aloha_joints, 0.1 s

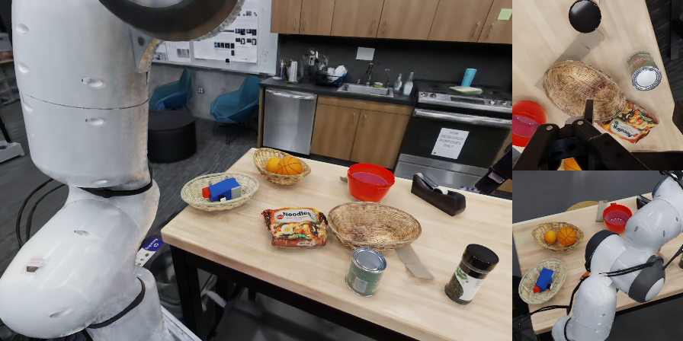R joints -56 11 2 -87 13 88 -129, 388 -431 286, 7 27 -96, -96 27 1, 76. Camera -109 -322 497, 73 48 -49, 56 -83 2
[-0.981, 0.191, 0.038, -1.513, 0.227, 1.531, -2.252, 0.85]

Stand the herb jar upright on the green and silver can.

[-0.949, 0.276, 0.041, -1.485, 0.163, 1.641, -2.211, 0.85]
